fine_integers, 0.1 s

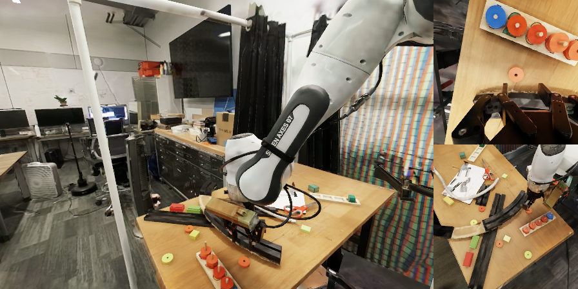R 436 60 72, -1 -1 -100, 99 14 -1, 52. Camera 134 463 518, 69 -68 -24, -71 -71 -3
43614,6025,7221,-20611,-23623,201,5238

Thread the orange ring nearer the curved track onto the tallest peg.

42741,6226,6707,-20891,-23503,91,5226
